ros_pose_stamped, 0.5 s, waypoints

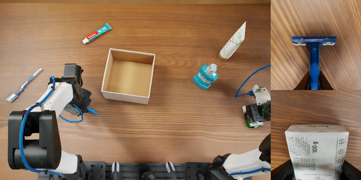R 215 -432 23, 1 0 -100, 13 -99 0, 51. L 249 251 17, -1 0 -100, 91 -42 -1, 9. Camera 31 37 927, 30 0 -95, 1 -100 0
right_pose: {position: {x: 0.2150, y: -0.4323, z: 0.0232}, orientation: {x: 0.998, y: 0.063, z: 0.007, w: 0.000}}
right_gripper: {position: 0.0515}
left_pose: {position: {x: 0.2487, y: 0.2512, z: 0.0172}, orientation: {x: -0.843, y: -0.538, z: 0.005, w: 0.001}}
left_gripper: {position: 0.0091}

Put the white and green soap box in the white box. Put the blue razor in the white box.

right_pose: {position: {x: 0.2150, y: -0.4323, z: 0.0232}, orientation: {x: 0.998, y: 0.064, z: 0.007, w: 0.000}}
right_gripper: {position: 0.0411}
left_pose: {position: {x: 0.2807, y: 0.2232, z: 0.1743}, orientation: {x: -0.910, y: -0.388, z: -0.146, w: -0.019}}
left_gripper: {position: 0.0000}
